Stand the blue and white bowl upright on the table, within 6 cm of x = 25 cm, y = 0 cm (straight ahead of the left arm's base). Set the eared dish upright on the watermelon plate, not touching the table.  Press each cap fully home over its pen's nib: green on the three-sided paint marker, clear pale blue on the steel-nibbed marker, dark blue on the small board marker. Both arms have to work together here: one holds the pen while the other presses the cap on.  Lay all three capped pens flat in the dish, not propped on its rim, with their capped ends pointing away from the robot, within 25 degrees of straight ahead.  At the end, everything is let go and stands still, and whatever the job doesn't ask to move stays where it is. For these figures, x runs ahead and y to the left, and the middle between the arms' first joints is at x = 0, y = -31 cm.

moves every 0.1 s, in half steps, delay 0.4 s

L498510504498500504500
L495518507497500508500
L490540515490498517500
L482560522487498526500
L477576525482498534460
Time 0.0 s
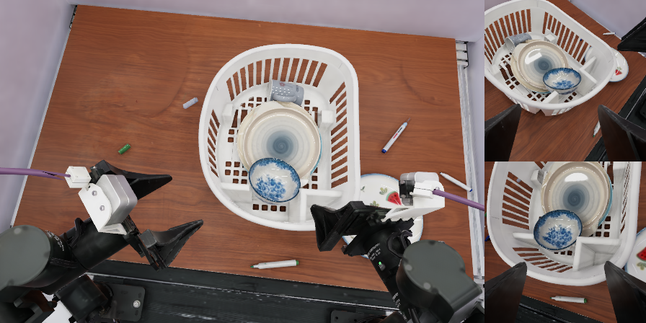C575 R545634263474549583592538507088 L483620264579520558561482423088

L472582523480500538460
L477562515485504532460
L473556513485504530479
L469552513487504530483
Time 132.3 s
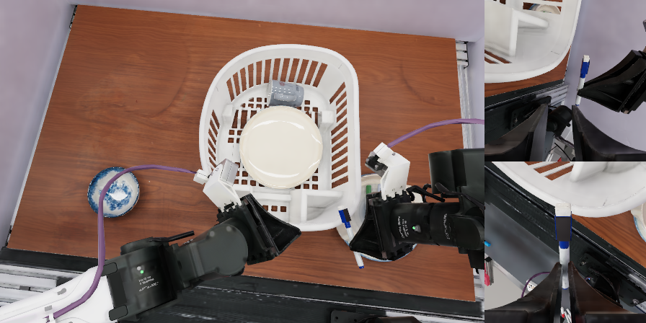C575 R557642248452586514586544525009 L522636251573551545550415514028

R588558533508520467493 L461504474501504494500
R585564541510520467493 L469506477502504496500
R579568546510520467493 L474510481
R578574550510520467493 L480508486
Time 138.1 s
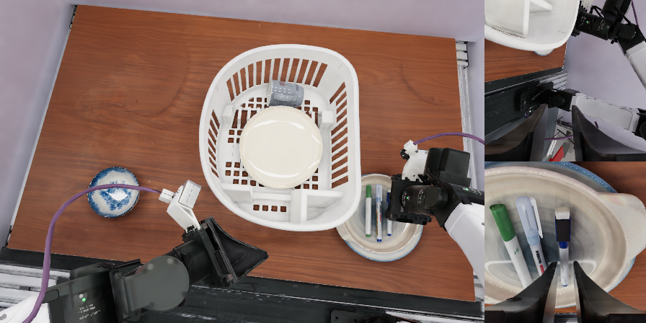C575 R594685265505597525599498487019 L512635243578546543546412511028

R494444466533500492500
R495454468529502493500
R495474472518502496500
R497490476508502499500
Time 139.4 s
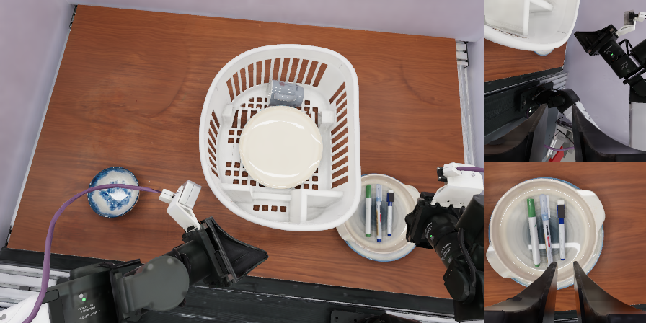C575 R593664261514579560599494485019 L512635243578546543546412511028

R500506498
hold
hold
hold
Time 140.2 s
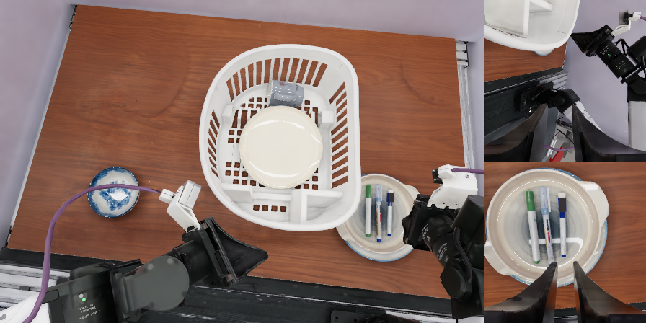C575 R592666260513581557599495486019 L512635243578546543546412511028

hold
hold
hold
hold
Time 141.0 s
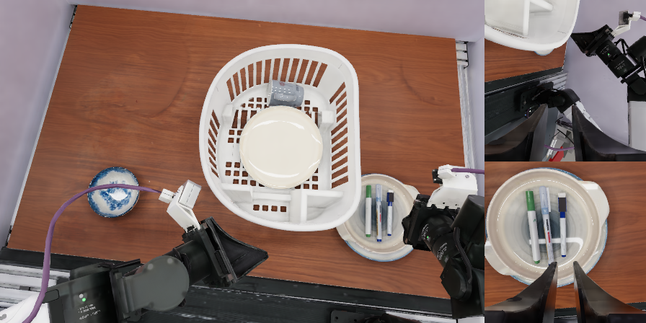C575 R592666260513581557599495486019 L512635243578546543546412511028

done
